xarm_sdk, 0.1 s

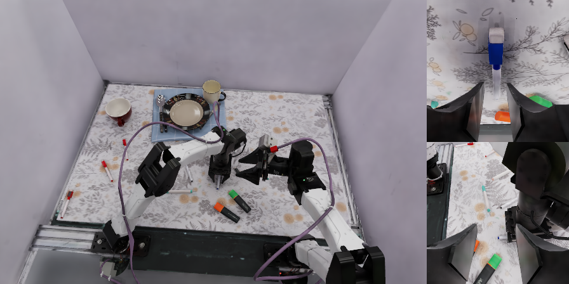R 233 -96 212, 15 98 -13, 98 -17 -8, 48. L 268 -27 15, -1 1 -100, -6 -100 -1, 29. Camera -132 -20 943, 53 2 -85, 7 -100 1
right.set_servo_cartesian([232.5, -95.7, 211.8, -150.2, -81.1, 51.0])
right.set_gripper_position(446)
left.set_servo_cartesian([268.4, -27.4, 15.0, -179.2, 0.7, -3.5])
left.set_gripper_position(268)

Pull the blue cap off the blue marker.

right.set_servo_cartesian([232.6, -95.7, 211.6, -149.9, -81.1, 50.8])
right.set_gripper_position(452)
left.set_servo_cartesian([268.2, -27.4, 10.5, -179.2, 0.7, -2.8])
left.set_gripper_position(278)
